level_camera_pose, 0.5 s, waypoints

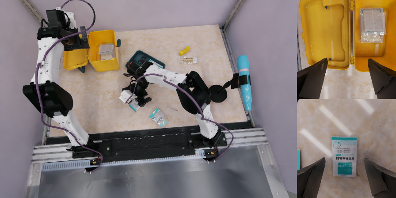R -79 801 275, -43 77 -48, -74 1 68, 85. L -375 648 529, -7 78 62, 99 0 12, 84. Camera 840, -1 94 34, 100 2 0
R480700319457577452426501568085 L406662382493578562599500512084

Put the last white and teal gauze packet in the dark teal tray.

R481706319456577453427501569085 L406662382492578562599500512084
